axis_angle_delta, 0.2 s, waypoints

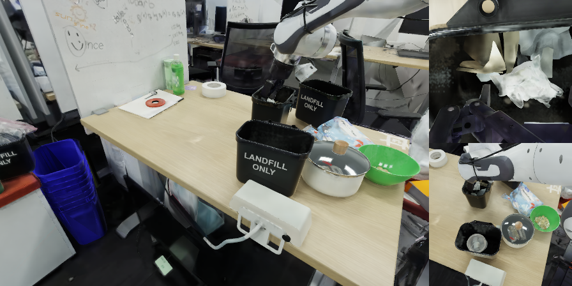R 786 -186 122, 25 9 -96, -27 96 2, 89. Camera 262 501 468, 65 -53 -54, -63 -78 1

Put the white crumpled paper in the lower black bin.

position: 0.3 -0.2 -0.2; rotation: -0.56 -0.47 -0.68 1.6; gripper: 8.9
